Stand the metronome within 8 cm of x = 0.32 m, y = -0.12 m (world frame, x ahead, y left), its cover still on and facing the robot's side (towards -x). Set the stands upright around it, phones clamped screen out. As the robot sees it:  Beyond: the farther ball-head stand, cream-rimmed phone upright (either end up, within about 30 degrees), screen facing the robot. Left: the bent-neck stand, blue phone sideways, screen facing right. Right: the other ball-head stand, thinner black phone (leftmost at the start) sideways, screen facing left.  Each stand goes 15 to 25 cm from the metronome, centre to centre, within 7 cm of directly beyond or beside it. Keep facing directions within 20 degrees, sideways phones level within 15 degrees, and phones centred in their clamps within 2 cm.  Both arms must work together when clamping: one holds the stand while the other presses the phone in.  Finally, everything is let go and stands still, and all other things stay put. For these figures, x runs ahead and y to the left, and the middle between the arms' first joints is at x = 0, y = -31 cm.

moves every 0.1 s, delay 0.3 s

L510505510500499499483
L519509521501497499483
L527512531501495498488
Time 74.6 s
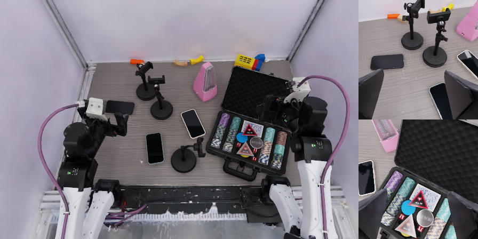C560 R573670361486538591599509512086 L436667356523517596597501476087

L516505528503492498500
L509497531506488496500
L509491532509487495500
L519492535510489494500
L517489528510492494500
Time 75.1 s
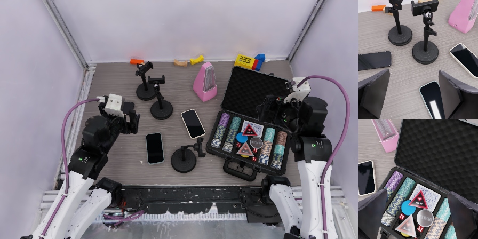C560 R573670361486538591599509512086 L447676362526525593596501473070

L516494530508491495500
L516494530509491494500
L521491533510491493500
L519491526509493493500
L517492528509493493500
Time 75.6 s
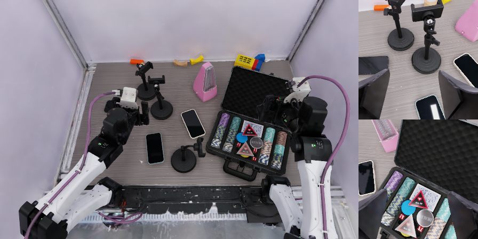C560 R573670361486538591599509512086 L454681373518524595598501481070

L517488529510492492500
L520490532509493493500
L520489528508494493500
L514480527509494493500
L509471526511495492500
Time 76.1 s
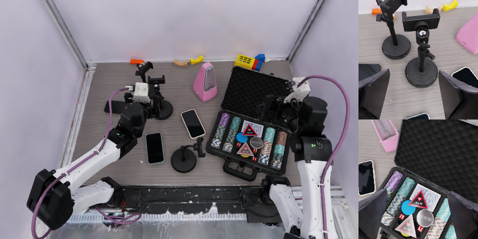C560 R573670361486538591599509512086 L462688383513522597599500487070

L506471525510495493500
L504475521508496494500
L503477518507496495500
L501477517507496495500
L500478517507496495500
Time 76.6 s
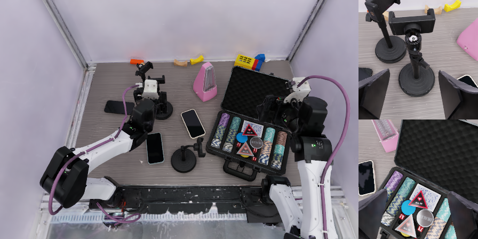C560 R573670361486538591599509512086 L467693391509522597600500491070

L499479518506496496500
L498479518506496496500
L498477516506496496500
L498477513506496495500
L498476510506497495500
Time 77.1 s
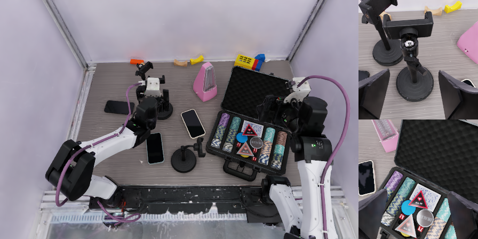C560 R573670361486538591599509512086 L469694394508522597600500492070

L498476509506497496500
L497477509506497496500
L497477509506497496500
L497479508506497496500
L498486505504498497500
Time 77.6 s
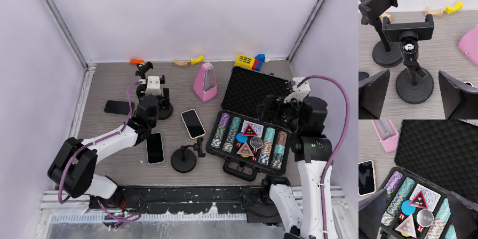C560 R573670361486538591599509512086 L469693395507522597600499493070

L499494502
L500498500
hold
hold
hold
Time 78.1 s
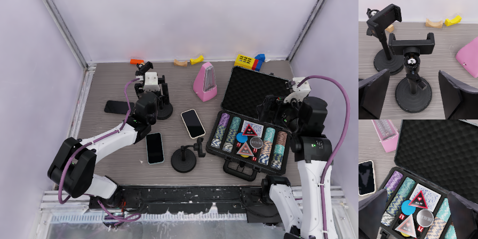C560 R573670361486538591599509512086 L468688397506517598600496495070

L499503508499499501500
L499507516498498502500
L499510521497497503500
L500514521496497503500
L500515518496498503500
L499513517497498503500
L499510511498499502500
L500509506
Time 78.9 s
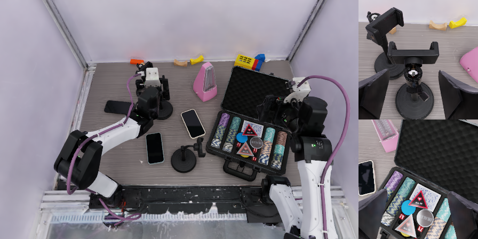C560 R573670361486538591599509512086 L468690404502518598600497499070

L501505501
L501503501
L501504500499501501460
L501504500499501501460
L501504500499501501460
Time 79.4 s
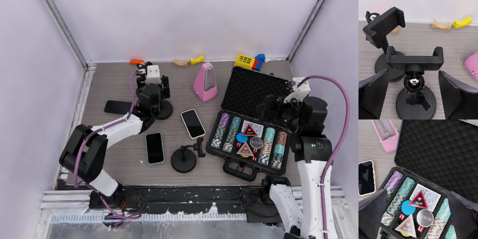C560 R573670361486538591599509512086 L467692407500520598600498500070

L501504500499501501468
L501503500499501501473
L501503500499500501474
L500503500499500501474
L500503500499500501474
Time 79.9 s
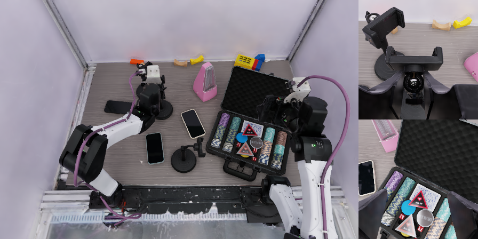C560 R573670361486538591599509512086 L467692407500520598600498500026

L501497500
L500492500
L500473499
L500454499
L499455498
L499457498504500498490
L499460497507500496490
L499458498509500495490
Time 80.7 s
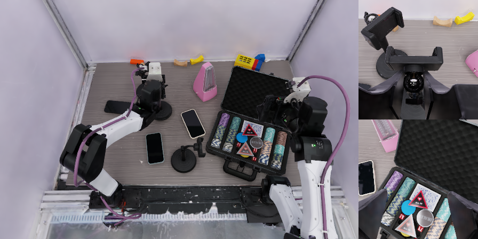C560 R573670361486538591599509512086 L468691408499526597600502500026

L499459498509500495490
L499458498510500495490
L500459499510500494490
L501462501510500494490
L502471503509500495490
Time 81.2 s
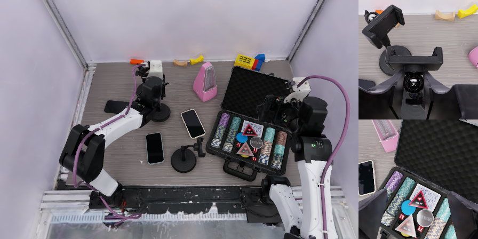C560 R573670361486538591599509512086 L467691407499530595600505500026

L502484503505500497490
L502497503
L502503502
L502503502
L501503502
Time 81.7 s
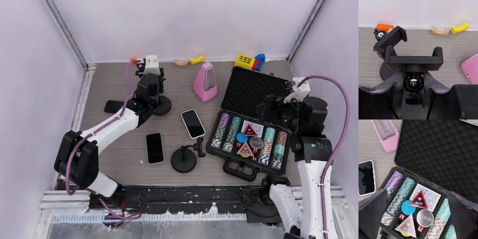C560 R573670361486538591599509512086 L467680407500521598600500500026

L501503502
L501504501
L501504501
L501505501
L501505501
L501505501
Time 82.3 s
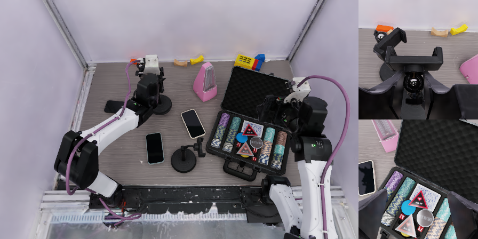C560 R573670361486538591599509512086 L467680407500521598600499500026

L501504500
L500502500
hold
hold
L508501512501494498490
L517503524502489497490
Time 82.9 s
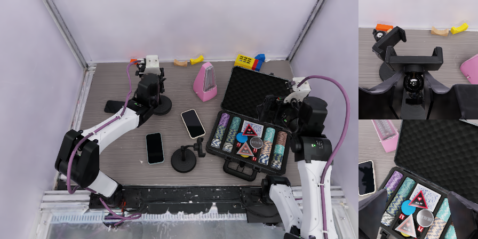C560 R573670361486538591599509512086 L468681407500521598600500500026

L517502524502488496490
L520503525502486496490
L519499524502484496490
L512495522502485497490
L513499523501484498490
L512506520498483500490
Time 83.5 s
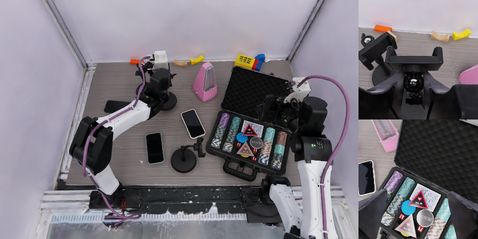C560 R573670361486538591599509512086 L475683417490520597599499511026

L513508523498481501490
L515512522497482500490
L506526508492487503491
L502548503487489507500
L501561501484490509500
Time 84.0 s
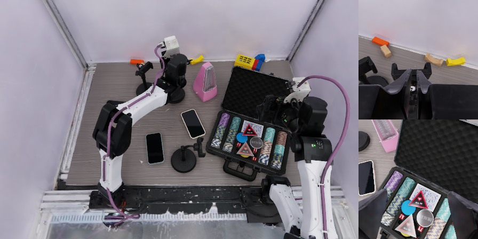C560 R573670361486538591599509512086 L483674430475511596596489526005

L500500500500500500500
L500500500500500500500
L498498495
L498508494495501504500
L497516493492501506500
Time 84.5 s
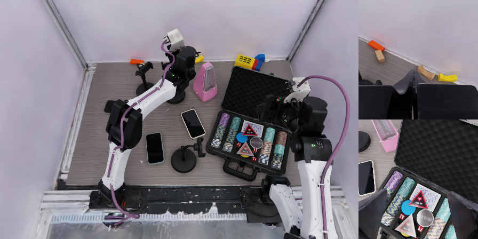C560 R573670361486538591599509512086 L486672436466507594591479535000

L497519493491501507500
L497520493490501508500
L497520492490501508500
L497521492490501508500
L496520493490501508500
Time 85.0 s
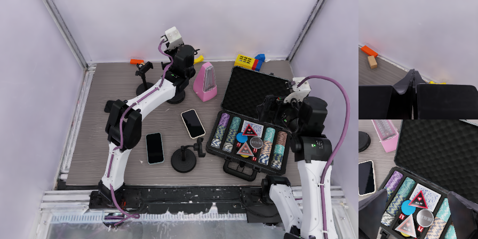C560 R573670361486538591599509512086 L486667436466502594590472533000

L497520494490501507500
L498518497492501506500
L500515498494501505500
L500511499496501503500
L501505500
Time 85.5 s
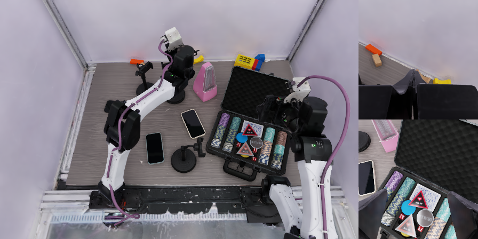C560 R573670361486538591599509512086 L485669435466505594591477534000

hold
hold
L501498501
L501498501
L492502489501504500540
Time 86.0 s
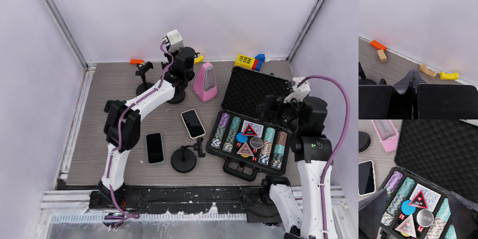C560 R573670361486538591599509512086 L485673434466509594592483535000

L484507478500509501540
L477509468500512501540
L483494479504510498524
L480490485506510497520
L477498487505511498511
L471514481502514501500
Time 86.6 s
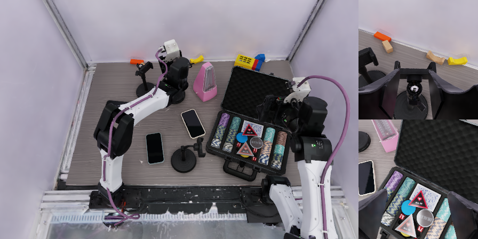C560 R573670361486538591599509512086 L480679424475513596596489526051

L478508487502511500500
L480504489504512499500
L482504489505514498500
L475515484503516500500
L480509490503512500500
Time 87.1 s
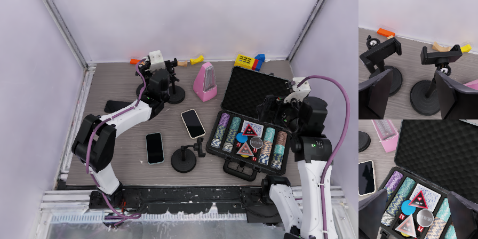C560 R573670361486538591599509512086 L470682417486514598598489515062

L483508495504514499500
L485511497505517499500
L479522495503519500500
L477526501503520500500
L482523507505522499500
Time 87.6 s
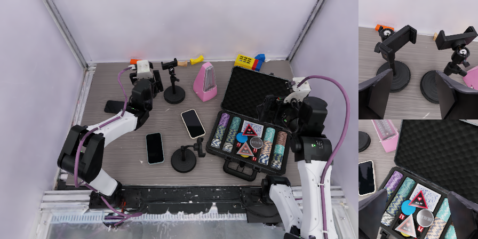C560 R573670361486538591599509512086 L461688411501515599599489500062

L489520510506523499500
L491529513505523500500
L493538514503524500500
L492539514503524500500
L491538515504524500500
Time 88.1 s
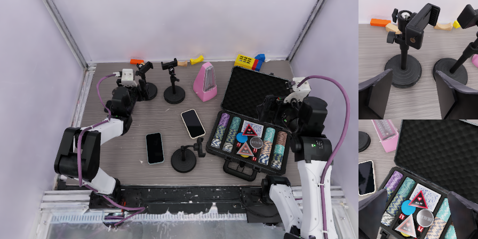C560 R573670361486538591599509512086 L449699411520515597598488482062

L491533516505524500500
L492528518507524500500
L491521521509523500500
L492518520509522501500
L493518516508520501500
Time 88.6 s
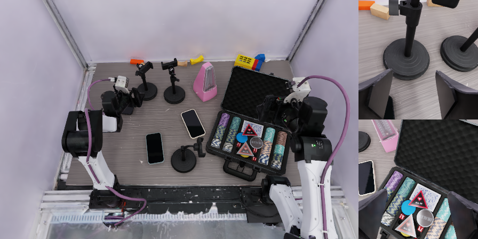C560 R573670361486538591599509512086 L442718415542519589591484461062

L494517513506517501500
L496513509505513501500
L500511509505511501500
L503509510505509501500
L504510512505508501500
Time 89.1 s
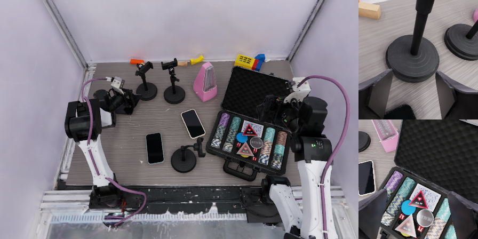C560 R573670361486538591599509512086 L438726421560515579580485442062

L503511512504507501500
L503511511503507501500
L503511511503506501500
L503512511502506500500
L503513509501505500500
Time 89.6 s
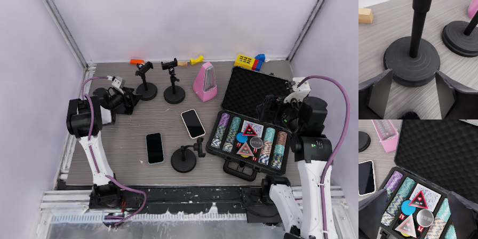C560 R573670361486538591599509512086 L439727423567513573574488434062

L503513506500504500500
L502511503
L501510503
L501511503
L500511504
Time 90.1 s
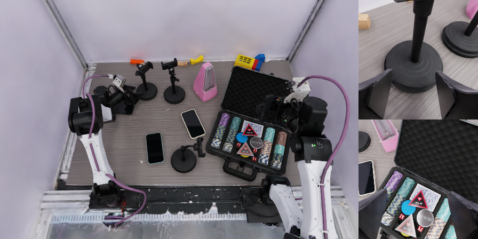C560 R573670361486538591599509512086 L440728426570511570571490430062

L500510503
L500507501
L500502500
hold
L500498501
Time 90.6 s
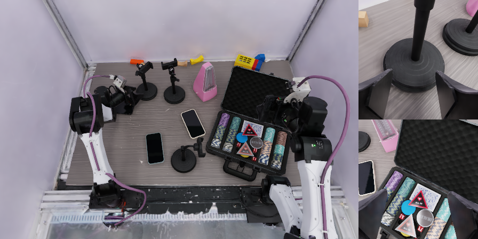C560 R573670361486538591599509512086 L440730426571512569570489429062

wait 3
L507498507504502502500
L515498514507504503500
L520498518508505503500
L524501517507505503500
L524502514505505502500
L521501513504504501500
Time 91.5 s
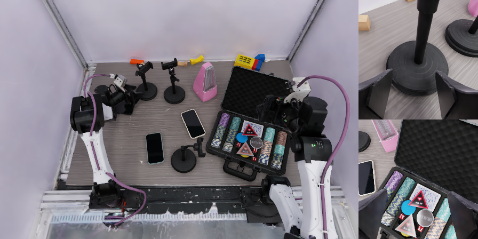C560 R573670361486538591599509512086 L441730429572510568569493428062

L518501513504503501500
L517501513503503500500
L513502508
L508501504
L504501500
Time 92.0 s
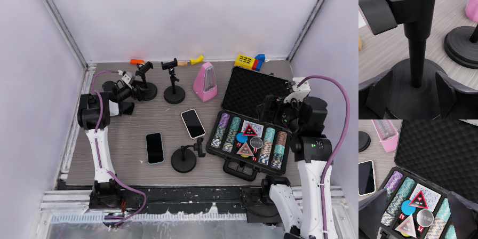C560 R573670361486538591599509512086 L449730435577507564564499423062

hold
L502500500500500500460
L502501500500500500460
L501501500500500500460
L501501500500500500476
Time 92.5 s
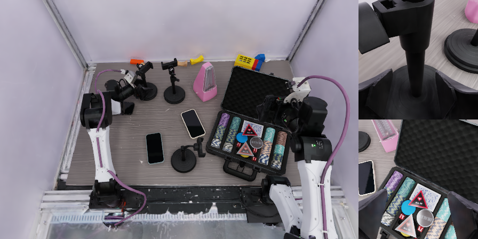C560 R573670361486538591599509512086 L452730437578506563563501422056

L500501501500499500481
L499501501500499500485
L499501501500499500486
L499501501500499500486
L499495501
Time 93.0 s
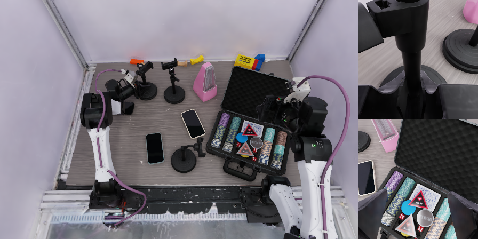C560 R573670361486538591599509512086 L452730436578506562562500422015

L500490501
L500471501
L500451501
L500452501
L499454501
L499456502506500501490
L500457503508500501490
L500456503509500501490
L500456503509500500490
L500457503510501500490
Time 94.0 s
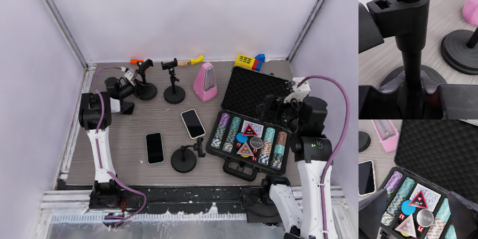C560 R573670361486538591599509512086 L452730436577511562563494423015

L500460503510501500490
L500469502508501500490
L500480501506501500490
L501492500503501500490
hold
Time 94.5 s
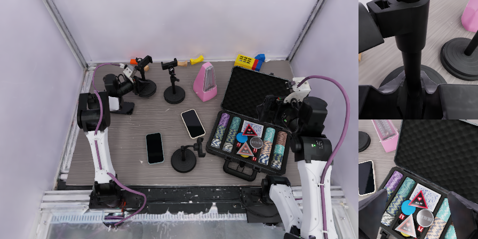C560 R573670361486538591599509512086 L452721437577509563563498423015

L501503499
L501503499
L501503499
L500503500
L500503500
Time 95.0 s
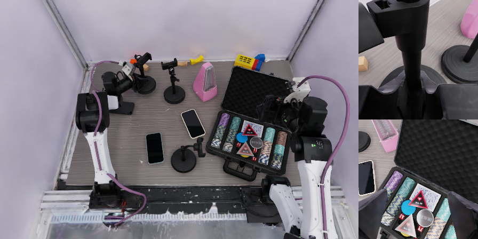C560 R573670361486538591599509512086 L452718437577507563563500423015

L500504500
L499504500
L499504500
L499503500
L499502494498492498490
L498502489497484495490
L497501483497476495490
L498492482499472495490
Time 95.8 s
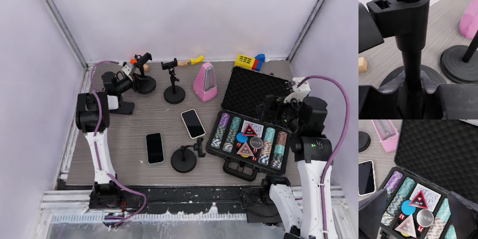C560 R573670361486538591599509512086 L452718437578506563563501422015

L497479487504469498490
L493472491508467499490
L490473493509465500490
L488479492508464500490
L487484490506463500490
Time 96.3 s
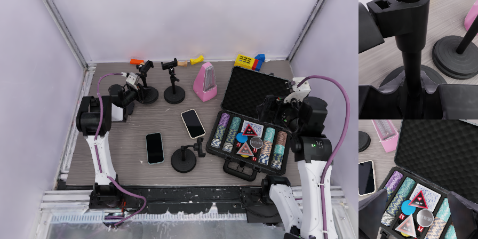C560 R573670361486538591599509512086 L454724426559512580581492441015

L487485489506463500490
L486483488507463500490
L484481488508462500490
L482480487508462499490
L481480486508461499490
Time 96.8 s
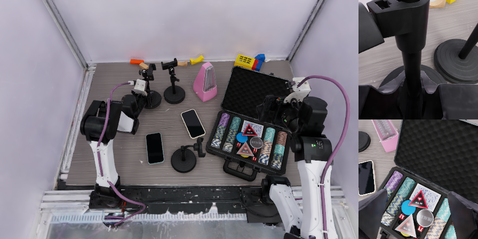C560 R573670361486538591599509512086 L457725420533514594595497467015

L481481484508462498490
L481483483508462498490
L480486483507464497490
L480489484506466497490
L481492486506468496490
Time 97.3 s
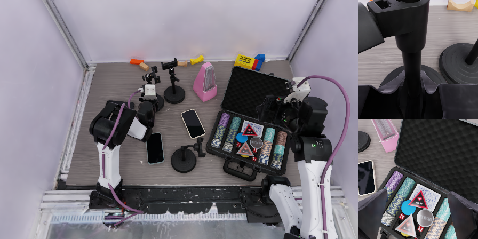C560 R573670361486538591599509512086 L459724414496511599600502504015

L484495489506470496490
L487500490506473495490
L489509490504476496490
L489519491500482498490
L490523493498486500490
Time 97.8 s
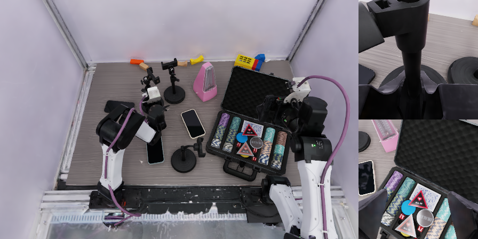C560 R573670361486538591599509512086 L457719409469505595595499531015

L491523496497490502490
L493522497496493502490
L496520498496495502490
L497518498496495502490
L496519498496495503490
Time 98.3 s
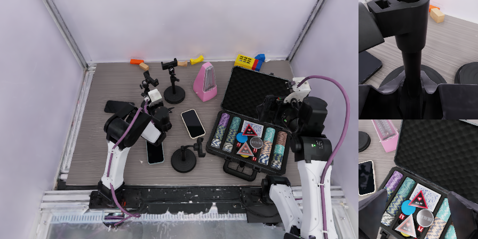C560 R573670361486538591599509512086 L455723407456504590590497544015

L496521497495496503490
L496523496495496504490
L496519496496496503490
L496516497496496503490
L496513497497496503490
